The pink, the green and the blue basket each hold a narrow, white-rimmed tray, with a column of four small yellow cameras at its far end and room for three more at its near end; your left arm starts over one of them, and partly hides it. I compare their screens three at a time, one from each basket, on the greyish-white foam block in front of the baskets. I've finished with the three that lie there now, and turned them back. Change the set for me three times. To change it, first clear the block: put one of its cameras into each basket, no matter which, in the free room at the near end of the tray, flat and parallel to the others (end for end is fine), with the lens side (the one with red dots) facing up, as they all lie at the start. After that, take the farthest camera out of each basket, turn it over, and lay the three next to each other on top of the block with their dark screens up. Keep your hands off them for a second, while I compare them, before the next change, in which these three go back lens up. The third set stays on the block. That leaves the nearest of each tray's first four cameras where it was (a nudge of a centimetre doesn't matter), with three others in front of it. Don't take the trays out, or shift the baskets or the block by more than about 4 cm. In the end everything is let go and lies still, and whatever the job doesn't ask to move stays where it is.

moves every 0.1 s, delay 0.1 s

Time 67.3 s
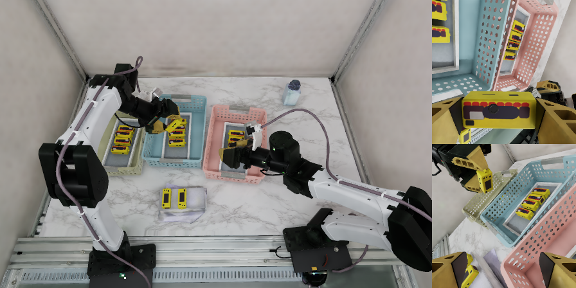C560 R509669347414525544550556566070 L473668365574567506565427520060

R487441496529488523500 L578450463483498456490
R493445490524491519500 L564449472488499461490
R499449489520495516500 L540452489496500471490
R501458491516496513500 L523458497501501480490
R502466492513497510500 L512464500504502486490
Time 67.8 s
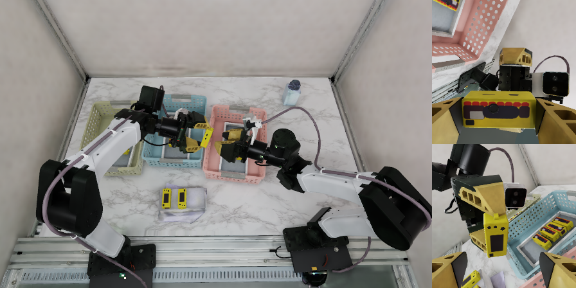C560 R504661350407505538535551579070 L498662352593536499532416544060

R502470492511498509500 L508472495505503490490
R503473494510499508500 L506477492504504492490
R503476495509499507500 L505479490504504493490
R502480496508499506500 L504482492505504494490
R500484497506500505500 L503487494504503496490
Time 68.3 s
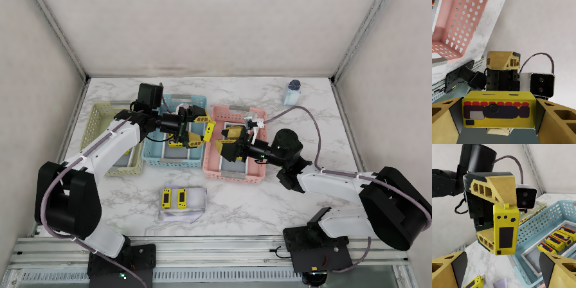C560 R504657348407498536530547583070 L499656353596528500526414543060

R489488503504500503500 L502494497503502498490
R478493508 L502500498
R478496510 L501503499
R481496510 L501502500
R490494509500503501500
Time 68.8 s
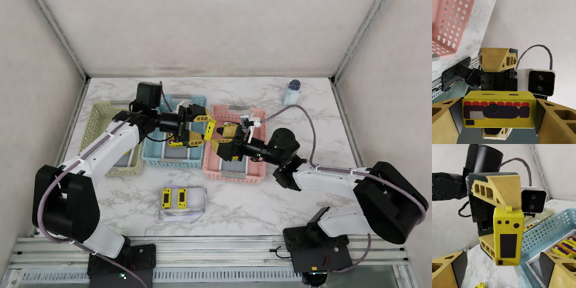C560 R500654348406494532526545585070 L500653352597525499524411540060

R493494509501504501500
R493494509500503501500
R494495508500503501500
R494495508500503501500
R495497507
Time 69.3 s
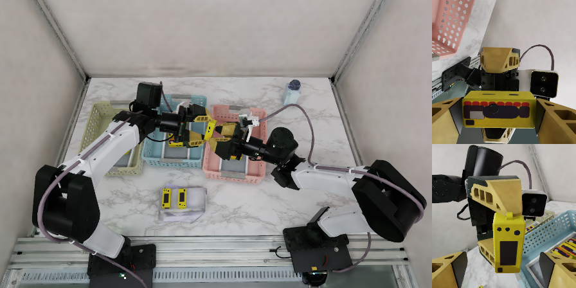C560 R499653349406493533527544585070 L500653352597525499524411540060

R497499505
R499500503
hold
hold
hold
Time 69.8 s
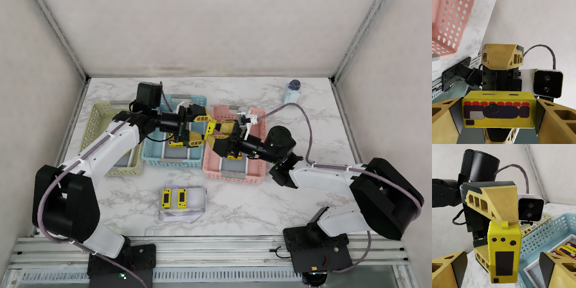C560 R498653351407493536529544585070 L500653352597525499524411540060

hold
R499501499500499500460
R499501499500499500460
R499501499500499500466
R500499499500499500486
R500499499500500500493
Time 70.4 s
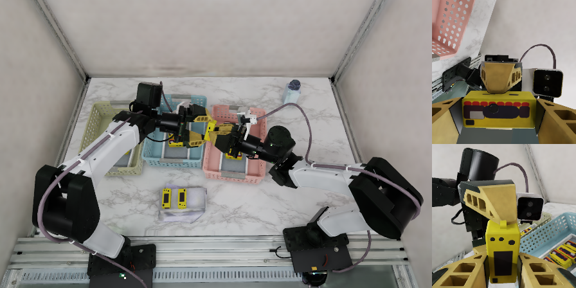C560 R498653351407493536529545585025 L500653352597525499524411540060

R500499499500500500493
R500499499500500500493
L500501501499500500523
L500501501499500500523
L500501501499500500515
hold
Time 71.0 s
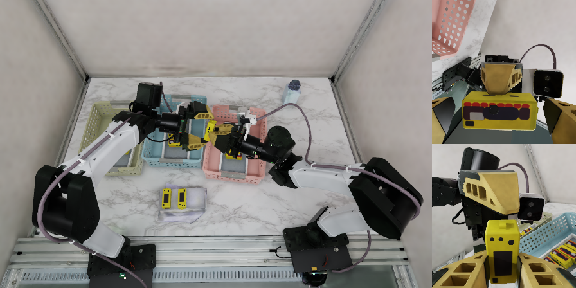C560 R498653350407493535529545585025 L500653352597526499524412540082

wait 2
R514500495 L486497501
R528502490 L472493501
R527506485496501496490 L467494501505499501500
R520517482490503490490 L466497501510498502500
R501531477479505480504 L467504499521497506500
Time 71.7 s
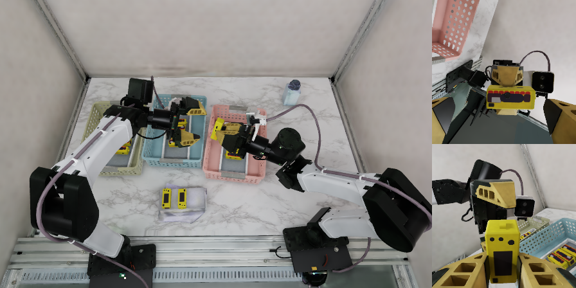C560 R504648348408490537530543585025 L493652354596528502525411537082

R491545473469509471500 L465503500532496509500
R486553473462514462500 L457503503543492513500
R490556476458519457500 L452506504550490516500
R496564476456523452500 L450508509554488518500
R501573475454524448500 L450507515558488520500
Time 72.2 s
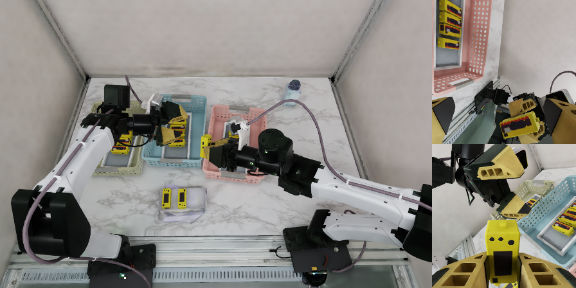C560 R494649334411526538546557568025 L478653355591534523534406503082

R505580472454525445490 L451505519559488520500
R511577469455524445504 L451501520559488520500
R517568467459523449500 L461497518550491517500
R521560466462521452500 L472491514540493514500
R525562470469518455490 L485487510529496509500
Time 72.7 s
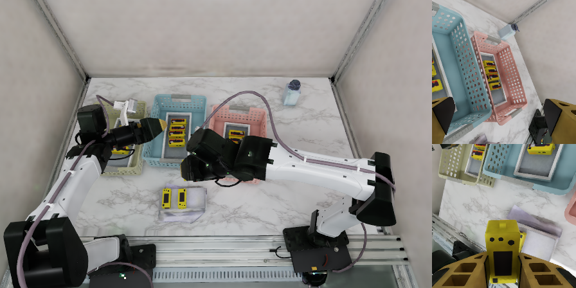C560 R483667322452585521587544523025 L460658361579528555555428458082

R526566473473514459490 L491488505520498506500
R528562479480509466504 L493491502513498504500
R528552484485506472500 L494494500509498503500
R525532487490504481500 L494496499507498502500
R520518490493503487500 L494497499506498502500
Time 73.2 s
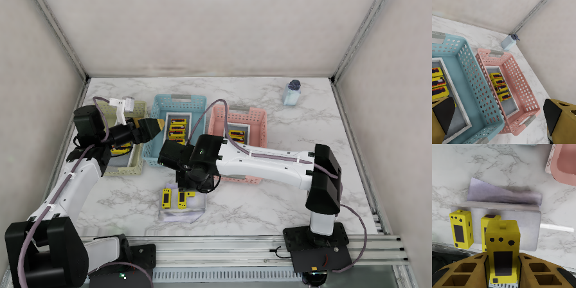C560 R484683318480598507598519507025 L460656362578524559558436449082

R518513491494502489500 L495497499505498501500
R517512492495501490500 L497499499503499501500
R517513492495501490500
R518514492495501490500
R516513492495501490500
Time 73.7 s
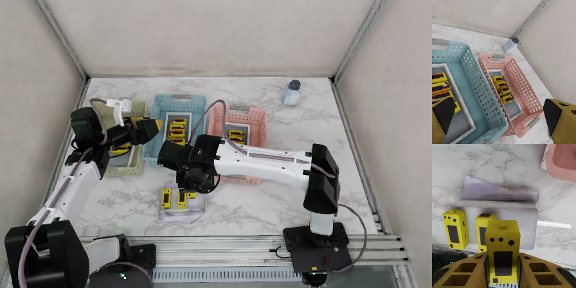C560 R485684317483598506598517506025 L458655362576522561559440447082

R514512494496501492500
R510508496497501494500
R506503498499500497490
R504502499
R502501500500500500504
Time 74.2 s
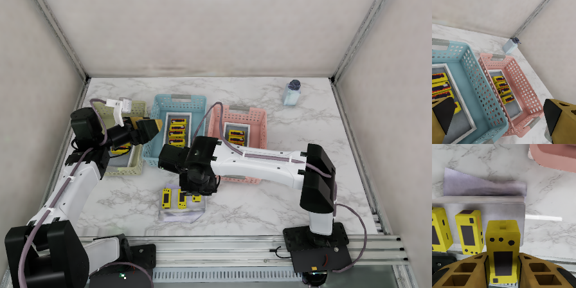C560 R488687316490599502599510504025 L458655362576522561560440447082

hold
hold
R501508500499500497500
R502515499498500494500
R502523498497500491500
R502527498496500488500
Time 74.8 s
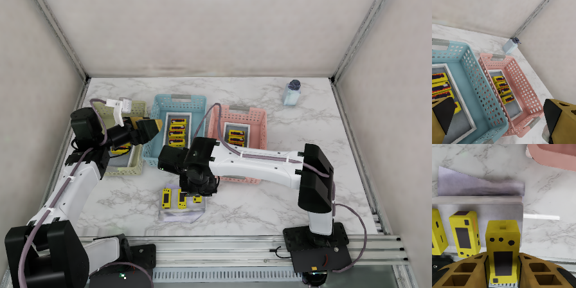C560 R489689315494600501600506504025 L458655362576522561560440447082

R501520499496500490500
R499511499497500494490
hold
R499500500499500499504
hold
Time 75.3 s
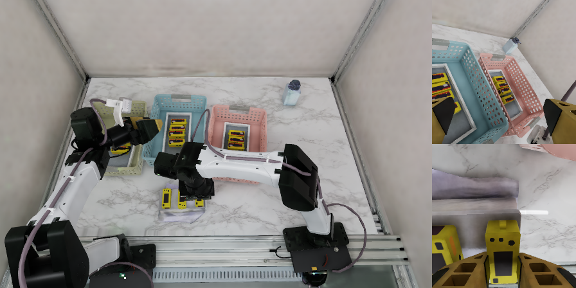C560 R490697315504600497600496504025 L458655362576522561560440447082

hold
R499500500500500499490
hold
R499500501500500500514
R499500500500500500512
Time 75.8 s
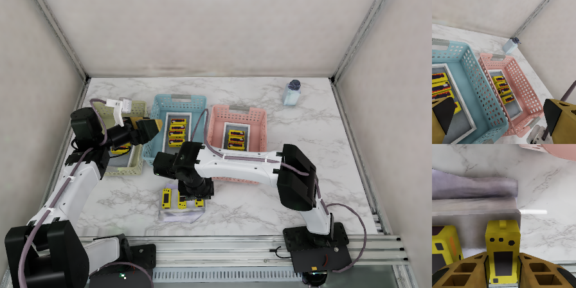C560 R490697315505600497600495504026 L458655362576522561560440447082

R499500500500500500508
R499498501
R499497501
R499497501
R499481501502500506500
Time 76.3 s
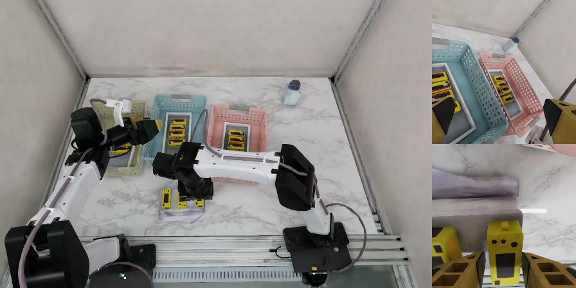C560 R490697315506600496600494504036 L458656362576522561560439447082

R499465501503500510500
R501452502504500514500
R503440503505500517500
R520442509504500514500
R537452516502500509500
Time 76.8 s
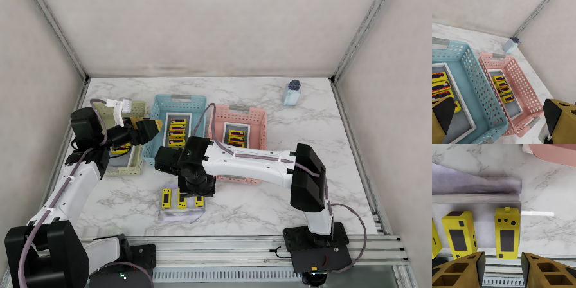C560 R489687315495600499600505504036 L458656362576522561560439447082

R545466519501500503500
R547476518
R532486508
R520493501500496500500
R511496498500497501500
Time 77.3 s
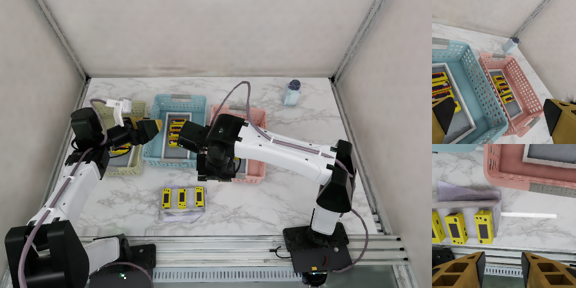C560 R501675322491600501600509501036 L458656362576522561560439447082

R508496498
R507495499
R507495499
R505495500
R502496501
